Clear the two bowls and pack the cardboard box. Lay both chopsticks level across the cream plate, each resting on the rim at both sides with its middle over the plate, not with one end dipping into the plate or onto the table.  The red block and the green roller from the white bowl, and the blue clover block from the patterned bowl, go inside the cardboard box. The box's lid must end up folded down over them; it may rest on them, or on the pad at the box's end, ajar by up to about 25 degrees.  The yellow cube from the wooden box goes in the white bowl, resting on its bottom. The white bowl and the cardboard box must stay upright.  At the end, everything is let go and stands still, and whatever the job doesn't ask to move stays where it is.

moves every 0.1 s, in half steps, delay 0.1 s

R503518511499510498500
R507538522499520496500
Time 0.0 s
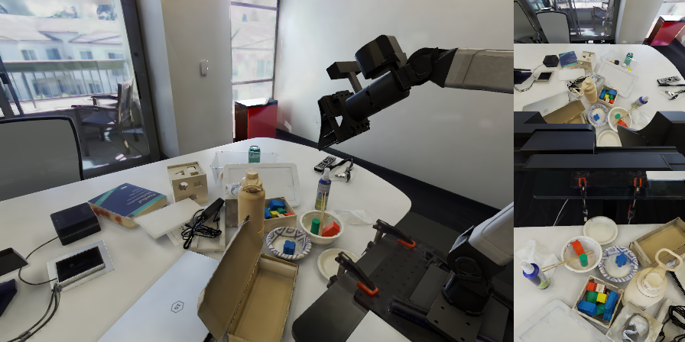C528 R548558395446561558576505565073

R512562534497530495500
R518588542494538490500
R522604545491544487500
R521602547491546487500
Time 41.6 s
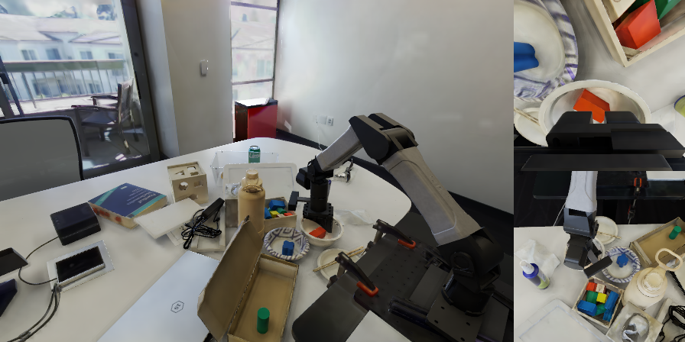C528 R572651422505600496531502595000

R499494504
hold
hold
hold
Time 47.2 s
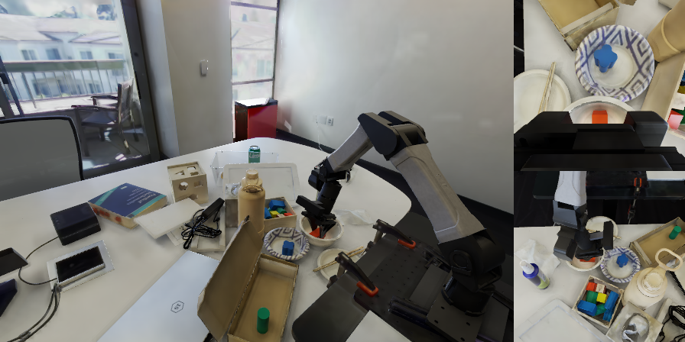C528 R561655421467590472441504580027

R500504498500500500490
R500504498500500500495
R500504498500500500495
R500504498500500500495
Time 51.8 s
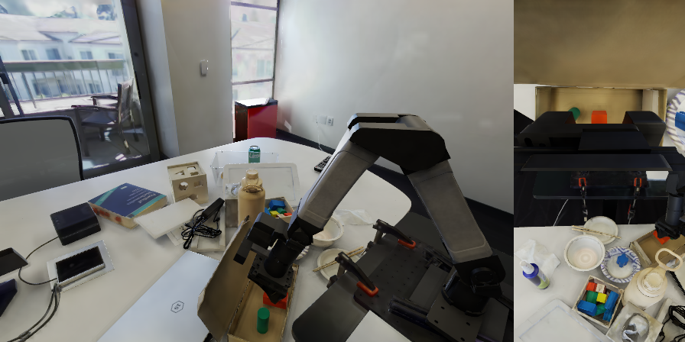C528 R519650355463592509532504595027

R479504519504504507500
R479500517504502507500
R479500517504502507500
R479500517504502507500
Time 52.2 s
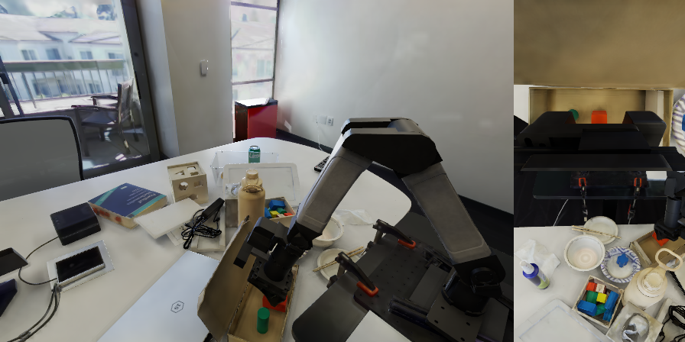C528 R518653355462592509533504594027

R481504518505502505500
R482504516505502505500
R482498516505502505500
R481494518505502505500
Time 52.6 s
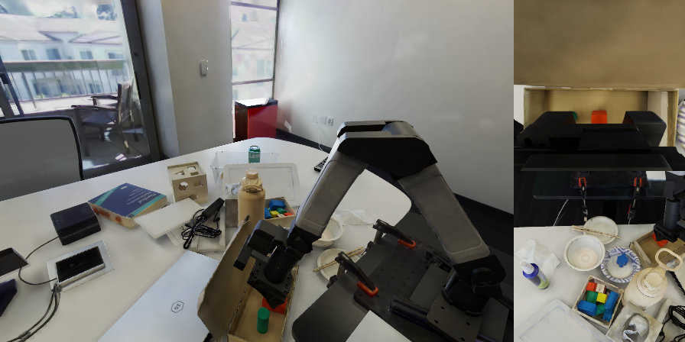C528 R518654355462592509533504594027

R481494520505502505516
R481494520505502505516
R483492518505502505512
R481488518505502505500
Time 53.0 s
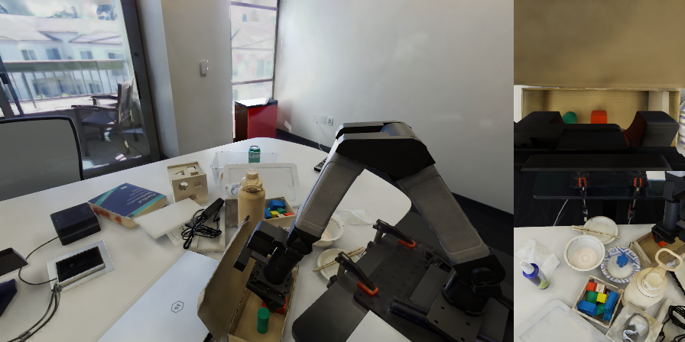C528 R518655355462592510533503594044

R480486515505502505500
R483488512
R492490508
R499494504
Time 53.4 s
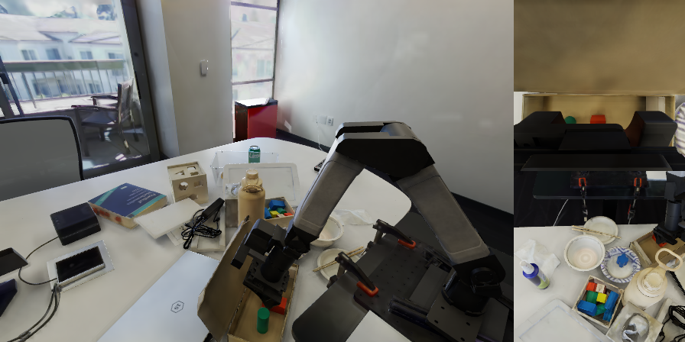C528 R515654356460591512533502594043

R503496503
R502496500
R502496500
R502496500
R502496499
hold
R502496499
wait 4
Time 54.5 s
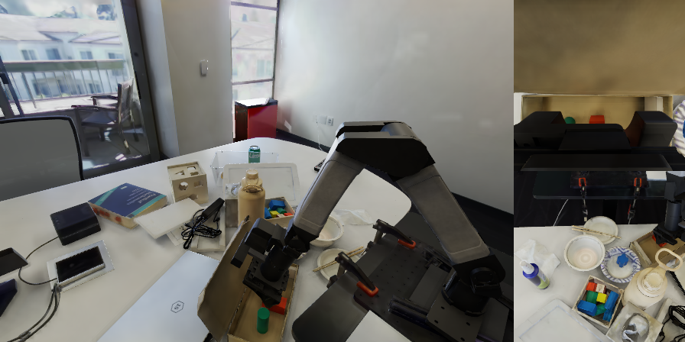C528 R516654357460591512534502594043

hold
hold
R504504499
R502502499
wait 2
R496478501
R491456502
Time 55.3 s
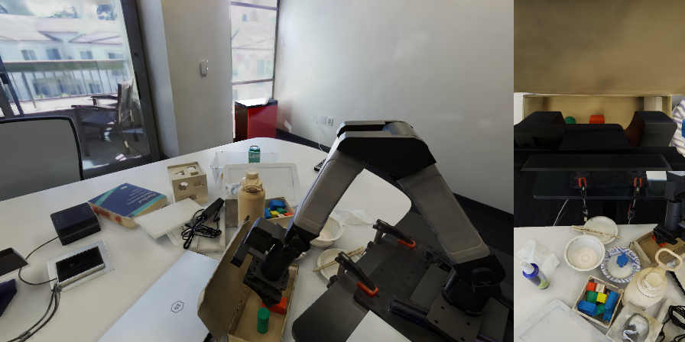C528 R516654357461591512534502594043

R489428503500508502500
R484410504501518504500
R485414494502534507505
R488428483503544505505
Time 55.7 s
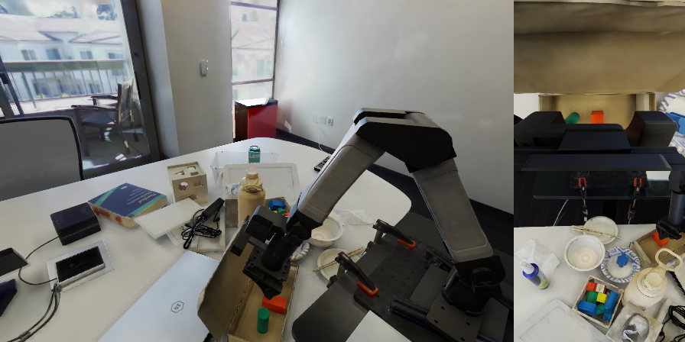C528 R515641357460590515539503592043

R491460461503550503507
R492486442502548500500
R493500447500540500500
R492502457501536502500
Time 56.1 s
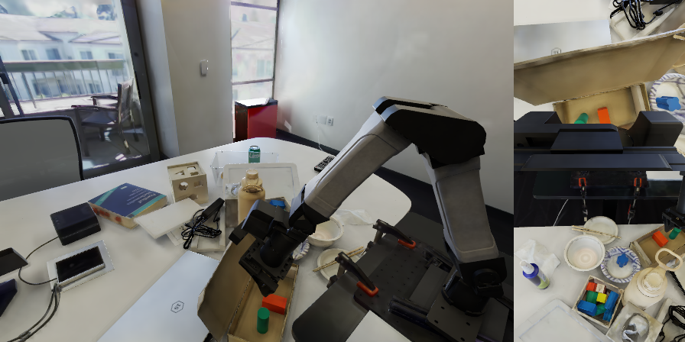C528 R514637349463590524556502583049

R491502471501534504500
R488502474503530505500
R489504477503524503500
R489504479501516502500
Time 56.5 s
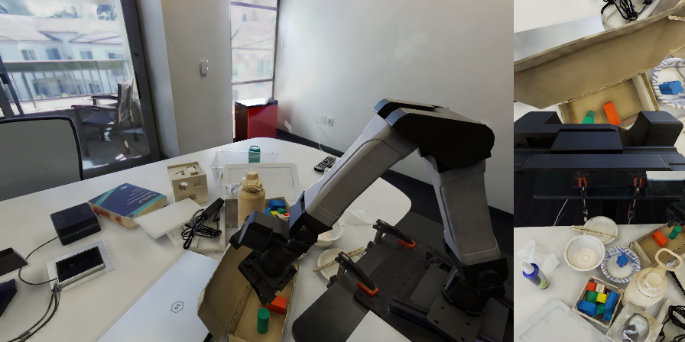C528 R514637345465589529567502574049

R488506483501512502500
R485508486501508502500
R484510483
R485512480
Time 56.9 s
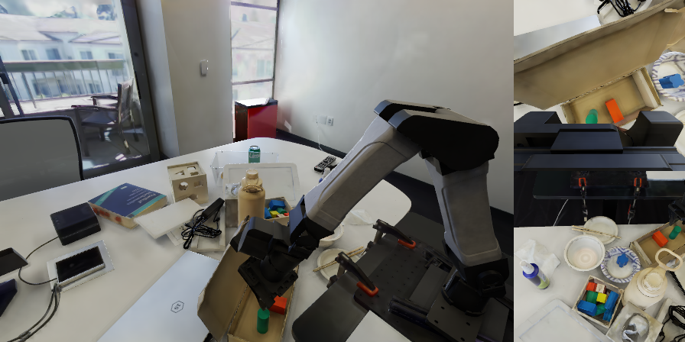C528 R514637343466589531570502571049

R486512482
R489514487
R489514493
R491514496
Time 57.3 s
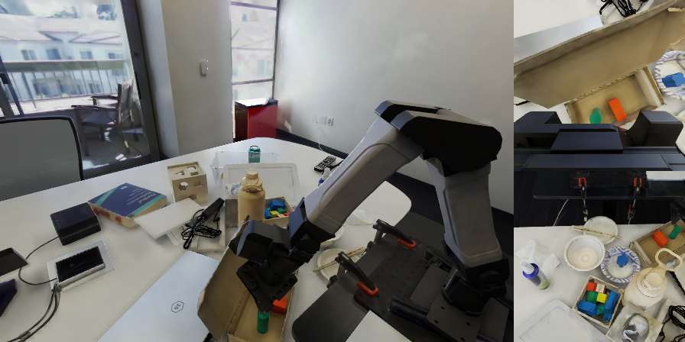C528 R513636341465588531570503571049

R491514496
R493516496
R495514497
R499510498
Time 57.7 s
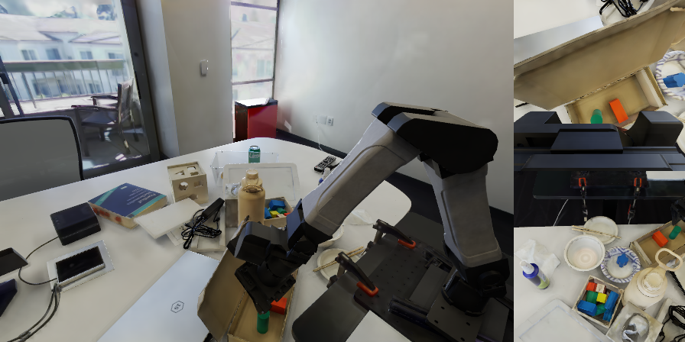C528 R512637341466588532571502571049

R498504500
R496500499
R496498499
hold
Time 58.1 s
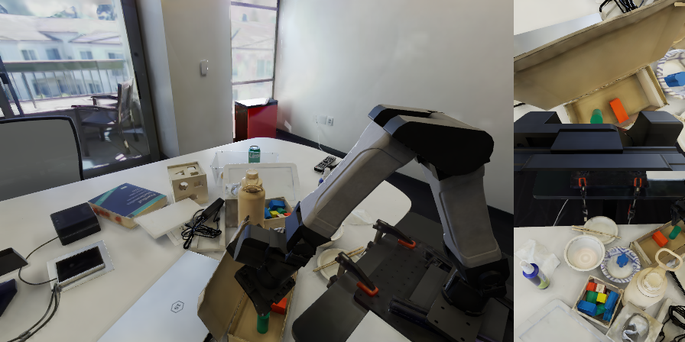C528 R512638341466589532571501571049

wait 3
R494512500500500500505
R490524499500500500505
R489534501
R489534501
